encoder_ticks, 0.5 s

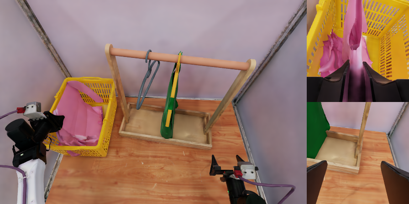R joints 21 24 36 -13 21 -7, 243 -283 304, 100 0 -2, 0 -99 13, 89. L joints 32 79 70 -8 28 -4, 404 458 303, 96 5 -28, 11 -97 21, 21. Camera 50 -1 949, 58 2 -82, 4 -100 0
2291,2316,2459,1896,2287,1963,89,2411,2945,2840,1953,2364,2003,21

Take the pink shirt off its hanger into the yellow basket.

2291,2316,2459,1896,2287,1963,89,2417,2990,2884,1872,2389,2003,9
